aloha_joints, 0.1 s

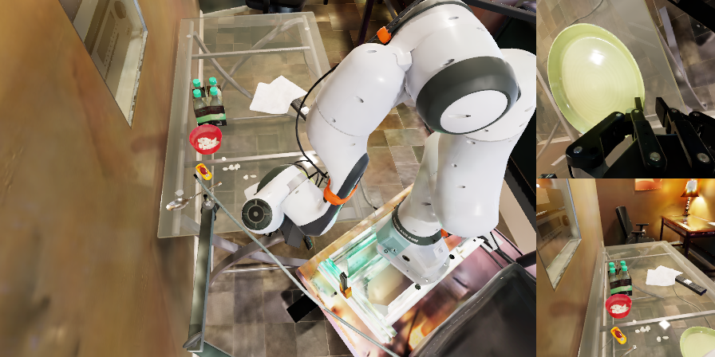R joints 49 16 5 -147 -49 143 63, 272 276 20, 26 -36 -90, -52 73 -44, 24. Camera -49 527 898, 44 -29 -85, -56 -83 0
[0.848, 0.272, 0.095, -2.561, -0.849, 2.494, 1.105, 0.27]

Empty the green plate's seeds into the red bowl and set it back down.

[0.846, 0.254, 0.106, -2.567, -0.833, 2.485, 1.096, 0.27]
